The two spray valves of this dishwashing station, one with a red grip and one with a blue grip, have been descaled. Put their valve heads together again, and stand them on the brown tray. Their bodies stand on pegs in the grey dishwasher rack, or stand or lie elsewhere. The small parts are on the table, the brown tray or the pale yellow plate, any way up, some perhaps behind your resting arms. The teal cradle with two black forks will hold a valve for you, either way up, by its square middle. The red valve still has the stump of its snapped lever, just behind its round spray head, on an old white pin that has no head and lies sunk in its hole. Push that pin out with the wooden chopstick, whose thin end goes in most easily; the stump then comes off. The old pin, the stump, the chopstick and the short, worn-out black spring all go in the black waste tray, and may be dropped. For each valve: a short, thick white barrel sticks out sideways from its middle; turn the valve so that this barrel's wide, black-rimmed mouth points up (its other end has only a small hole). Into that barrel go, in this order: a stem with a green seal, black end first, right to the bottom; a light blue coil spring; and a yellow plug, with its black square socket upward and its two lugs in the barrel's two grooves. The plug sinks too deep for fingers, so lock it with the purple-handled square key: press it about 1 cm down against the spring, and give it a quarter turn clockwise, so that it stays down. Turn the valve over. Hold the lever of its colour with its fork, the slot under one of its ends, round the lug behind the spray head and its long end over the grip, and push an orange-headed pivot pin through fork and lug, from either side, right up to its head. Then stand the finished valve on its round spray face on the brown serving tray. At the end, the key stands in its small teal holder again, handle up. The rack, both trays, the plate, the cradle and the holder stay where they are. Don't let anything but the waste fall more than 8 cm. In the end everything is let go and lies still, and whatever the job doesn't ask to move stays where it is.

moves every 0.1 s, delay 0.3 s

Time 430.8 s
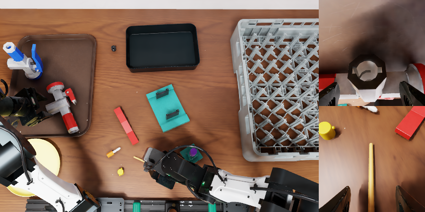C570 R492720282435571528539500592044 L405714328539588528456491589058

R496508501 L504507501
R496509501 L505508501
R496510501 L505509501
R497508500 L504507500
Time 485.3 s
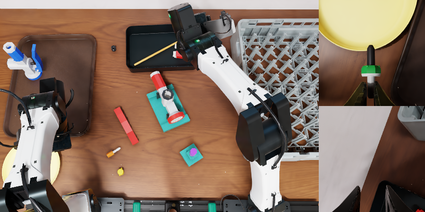C570 R537676387540552576535568435024 L424698294473595485470506595007

L546486523503502481500
L546485524503502480500
L548484523503502480500
L546484523503502480500
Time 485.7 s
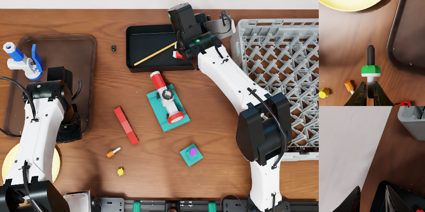C570 R537676387540552576535568435024 L436694301489599490476508597007

L548483521502503480500
L549483521502503479500
L548484521502503480500
L548483521502503480500
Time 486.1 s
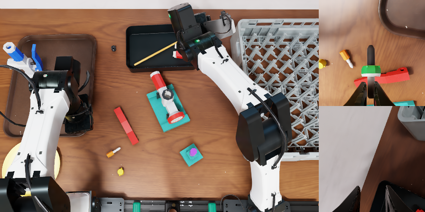C570 R537676387540552576535568435024 L447690307506600493483508598007

L550483522502503479500
L549483521502503480500
L550483521501503479500
L551482521501503478500
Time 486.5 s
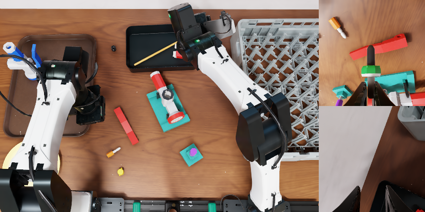C570 R537676387540552576535568435024 L459686312522597496489507599007

L549482521502503478500
L551481520502503477500
L552479520501504477500
L550480518500504478500
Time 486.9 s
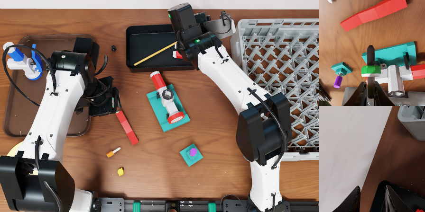C570 R537676387540552576535568435024 L473683318541591496496506600007

L551482518500504477500
L552483518499504476500
L550484516499504477500
L546489514498504480500
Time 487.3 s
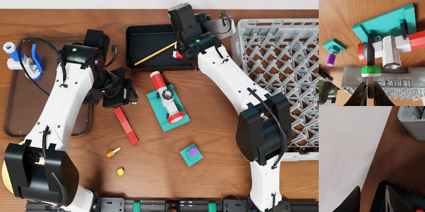C570 R537676387540552576535568435024 L484680323555584497502503600007

L540492511497504483500
L535494510497504485500
L531495509497503487500
L526493508497502489500
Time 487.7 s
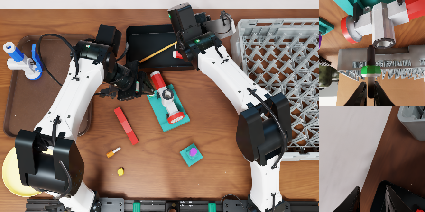C570 R537676387540552576535568435024 L495679329568573496507499600007

L520496505497501492500
L516498504497501494500
L514501503497501495500
L513504501497501496500
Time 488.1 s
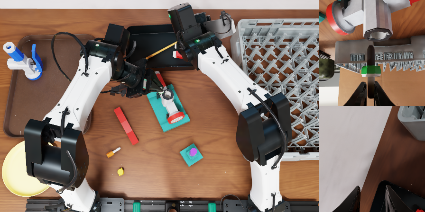C570 R537676387540552576535568435024 L502680331574567495509498600007

L512506501496501496500
L511509498495501496500
L511509497494501497500
L510507495493501497500
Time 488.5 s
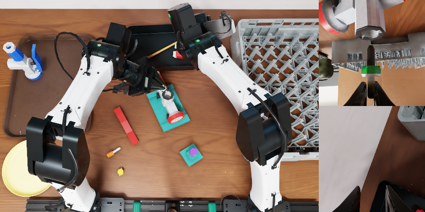C570 R537676387540552576535568435024 L503680333575566496509495599007

L510505495494501497500
L510504495494501497500
L510504495494501497500
L510504495494501497500
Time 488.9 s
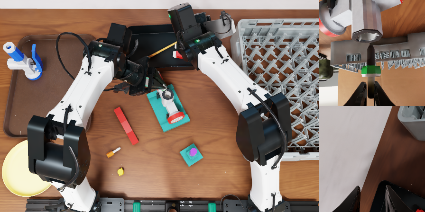C570 R537676387540552576535568435024 L503681334575566497509494599007

L508503496495500497500
L505501498497500498500
L502500499
L501500499
hold
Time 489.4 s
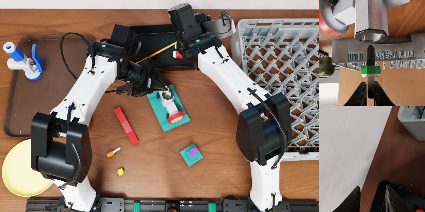C570 R537676387540552576535568435024 L505682333576564493510499600007

hold
hold
L500506500
L501510501500500499500
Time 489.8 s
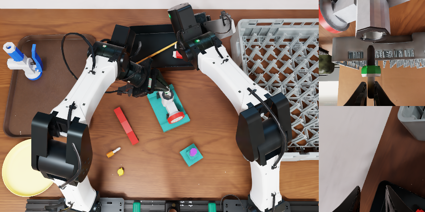C570 R537676387540552576535568435024 L505682332577564493510499600007

L501513501
L500510500
L500509499
L501508500
L501509500501500499500
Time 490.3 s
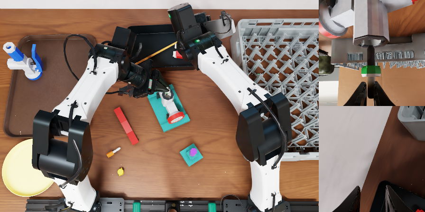C570 R537676387540552576535568435024 L506685333577563493510499600007

L501510500
L500510499
L500507500
L500504500
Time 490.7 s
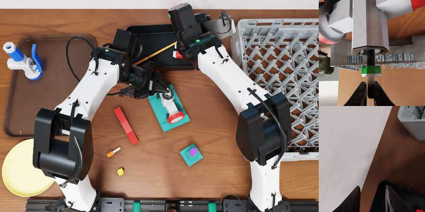C570 R537676387540552576535568435024 L506688333578562494510498599007

hold
hold
hold
L498503501
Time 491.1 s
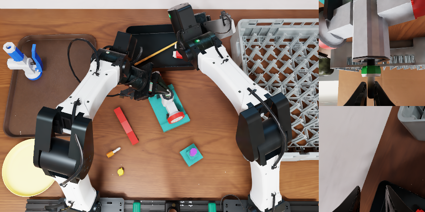C570 R537676387540552576535568435024 L506689333578562494510498600007

L497504502
L497506502
L497507501
L498508501501499500500
L498508501
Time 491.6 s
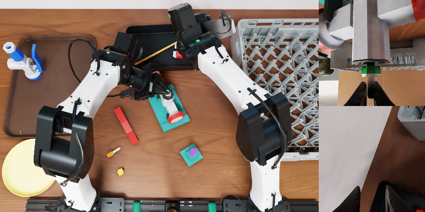C570 R537676387540552576535568435024 L506690333578562493510499600007

L498507501
L498504501
L498502501
L498501501
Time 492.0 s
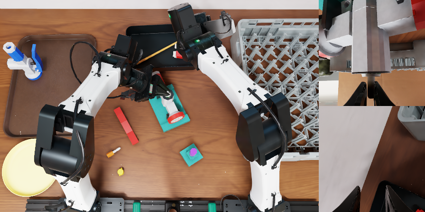C570 R537676387540552576535568435024 L506693333578562494510498600007

L497501501
L497501502
L498501501
hold
R512497497499503500500 L499501500500500500514
R524493493499505500500 L499500500500500500511
R536487490500507500500 L499500500500500500505
